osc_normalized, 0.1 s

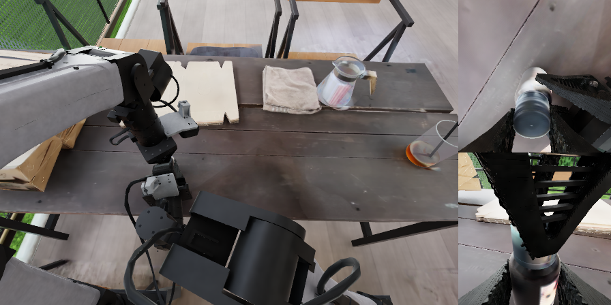R 309 160 41, 97 21 -7, 22 -98 2, 39. L 314 163 85, 1 -1 -100, -81 -59 0, 31. Camera 72 8 537, 49 -1 -87, 2 -100 2

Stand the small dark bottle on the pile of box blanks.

[0.000, 0.000, 0.000, 0.000, 0.000, 0.000, 1.00, 0.000, 0.000, 0.000, 0.000, 0.000, 0.000, 0.06]
